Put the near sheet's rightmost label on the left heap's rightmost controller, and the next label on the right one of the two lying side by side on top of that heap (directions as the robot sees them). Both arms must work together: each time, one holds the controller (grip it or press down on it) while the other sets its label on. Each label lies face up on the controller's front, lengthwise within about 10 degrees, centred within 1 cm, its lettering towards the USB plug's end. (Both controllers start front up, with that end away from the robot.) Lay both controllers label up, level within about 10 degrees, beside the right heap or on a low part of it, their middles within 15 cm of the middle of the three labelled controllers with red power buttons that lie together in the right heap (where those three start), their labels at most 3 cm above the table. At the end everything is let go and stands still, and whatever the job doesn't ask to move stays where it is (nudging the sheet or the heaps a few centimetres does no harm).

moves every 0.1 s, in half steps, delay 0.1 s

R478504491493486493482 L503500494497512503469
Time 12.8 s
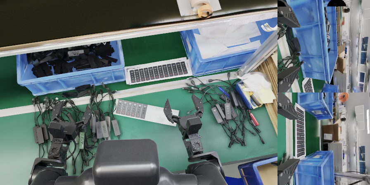C572 R544756333482525595598502519108e568731186 L431762329512528595599501487108e414734182

R456508480487472488482 L506500487495522506469
R448502477484466485484e592482526 L501498484495526509473e427470507
R448504477484466485492e593486538 L502498483496528507486e428470508
R446500479485466484500 L501498484495528509500
R446500479486466485500 L499502483495526509500
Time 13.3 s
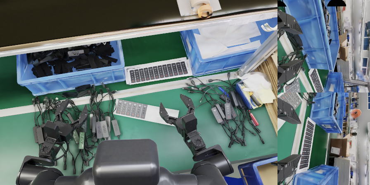C572 R533759328463541584591496542089e582729191 L433762325530532590594504467077e402729183

R446496479486466485500 L501498484495526509500
R448498480486466485500 L501500484495526509500
R447496482486466485500 L501500484495528509500
R447498482486466485500 L501502484493528507500
R445496483486466485500 L499500486495526509500
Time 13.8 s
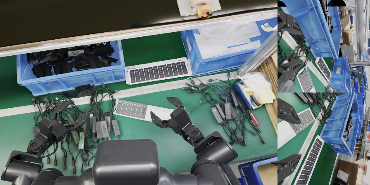C572 R520762321448558562574494567089e594732209 L434762321549539578582508444077e390724187

R447496484486466485500e528516633 L499500486495526509500
R445494486488466486500e520508639 L501500484495526506500
R451498488488466486500 L499500486496526507500
R447498487488466486500 L499498486496526507500
R445500486488466484500 L501496487495528509500
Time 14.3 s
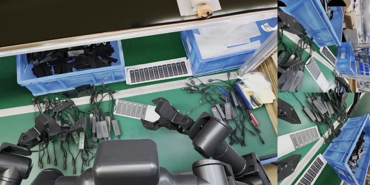C572 R507763315441573535550498587089e598735240 L436762316564546562566509425077e381720194

R438500482498468482500 L501496490496526507500
R430500480506472481500e489450641 L501498490496522507500
R451502483506480484500 L500500492497516506500
R451504486508480483500e473450610 L500498492499518504500
R439506478507476480500 L501498490496520504500
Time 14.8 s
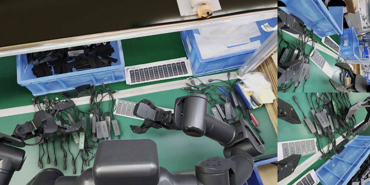C572 R493765309446581521528494596089e592730270 L437762313572552546549509413077e373716201

R449504481506478484500 L501498493496516504500
R447504482506478484500e438458587 L502498491496518504500
R441508476507476480500e421450591 L502498489496520504500
R448506480508478483500 L501498493499516504500
R452510481506480484500 L502500491497516503500
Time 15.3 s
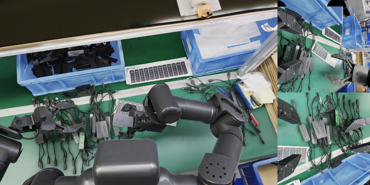C572 R480767303456588517508485599089e578720292 L437762310576556532533508406077e368713209

R457516482505480483500e428454553 L504500490496518504500
R454514483505480486500e433446550 L502498491496518504500
R474508496507488490500 L503498494499510501500
R484514499505490491500 L501500496499508501500
R487520499502490491500 L503500494499508501500
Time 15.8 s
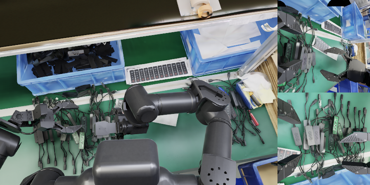C572 R470770300464592515492481598089e563711303 L438761308578559521521506402077e365710215

R487520499502490491500e480466519 L501500496499508501500
R490516499501492493500e487454523 L503500494499508501500
R495512506505494494500 L501500496499506501500
R493512502504494496500 L501498496499506501500
R491514498501494496500e484466515 L501500496499506501500
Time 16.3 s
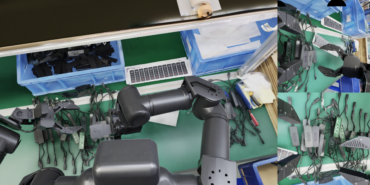C572 R468774300468594514485480597089e559705306 L438762307578561515515506401077e364709218

R492514500503494494500e484454518 L503500497499506501500
R498508509504496496500
R499504504
Re499488504
Re497488503
